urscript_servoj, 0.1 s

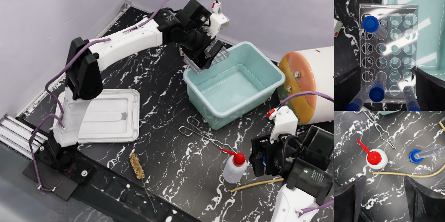R joints -2 56 59 -55 -36 -36, 231 -230 222, 52 56 -65, 73 -69 -1, 62. L joints -27 120 117 -47 -1 -1, 471 65 198, 61 -29 -74, -43 -90 0, 73. Camera -191 -185 975, 46 27 -85, 50 -87 0
servoj([-0.0391, 0.9793, 1.0254, -0.9648, -0.6292, -0.6203]) # right
rq_move(80) # right
servoj([-0.4671, 2.0860, 2.0479, -0.8191, -0.0245, -0.0189]) # left
rq_move(48) # left

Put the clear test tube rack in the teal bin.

servoj([0.0089, 1.0200, 0.9910, -1.0009, -0.6656, -0.7497]) # right
servoj([-0.5426, 2.1580, 2.1778, -0.8400, -0.0735, -0.0747]) # left
rq_move(165) # left
